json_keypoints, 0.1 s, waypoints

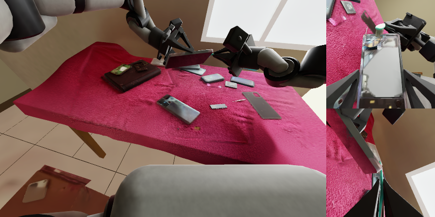R 479 -132 173, 80 56 -23, 51 -41 76, 6. L 466 -22 170, -32 -86 -39, -52 -19 84, 72. Base. Camera 64 58 329, 70 -1 -72, 0 -100 1
{"right": {"points": [383.6, -199.2, 199.8, 472.7, -126.6, 162.9, 485.7, -137.2, 182.2]}, "left": {"points": [505.1, 81.2, 217.0, 442.6, -30.7, 208.3, 490.2, -13.3, 131.2]}, "base": [0.0, 0.0, 0.000]}

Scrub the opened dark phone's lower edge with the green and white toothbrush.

{"right": {"points": [387.1, -197.7, 194.1, 477.9, -126.9, 159.0, 488.0, -135.3, 174.0]}, "left": {"points": [505.1, 81.9, 216.3, 447.4, -28.6, 200.7, 486.3, -14.9, 138.4]}}
